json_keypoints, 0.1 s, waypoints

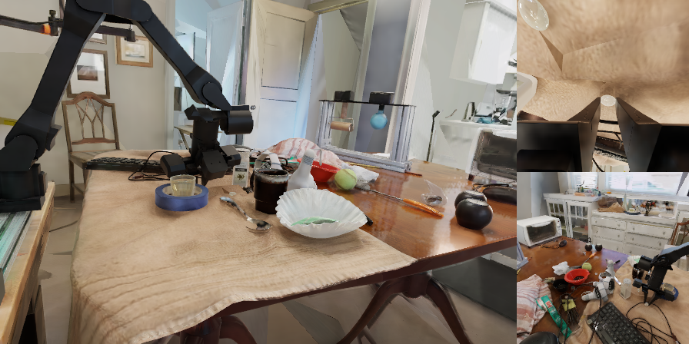R 354 61 23, 7 39 -92, -99 -12 -12, 15. Camera 124 -673 241, 46 86 -23, 89 -46 8
{"arm": {"points": [346.0, 13.4, 133.5, 371.2, 62.7, 25.6, 337.2, 58.7, 21.4]}}

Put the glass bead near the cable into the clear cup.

{"arm": {"points": [345.2, 4.6, 152.0, 367.7, 53.0, 43.5, 339.7, 49.5, 39.9]}}
